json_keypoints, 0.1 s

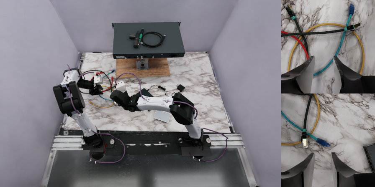R 263 160 94, 72 34 -60, 42 -91 -1, 29. L 331 303 92, 14 -79 -60, -99 -16 -2, 33. Camera -171 38 933, 49 -1 -87, -1 -100 0
{"right": {"points": [177.2, 119.0, 166.4, 253.1, 182.3, 94.2, 273.7, 138.2, 93.5]}, "left": {"points": [314.4, 397.1, 164.2, 304.8, 298.6, 91.4, 357.5, 307.2, 92.4]}}

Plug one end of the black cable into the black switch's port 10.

{"right": {"points": [181.5, 143.1, 137.6, 260.1, 210.6, 72.3, 282.8, 166.3, 72.7]}, "left": {"points": [313.5, 396.7, 175.0, 306.3, 292.2, 110.5, 359.5, 302.8, 110.1]}}
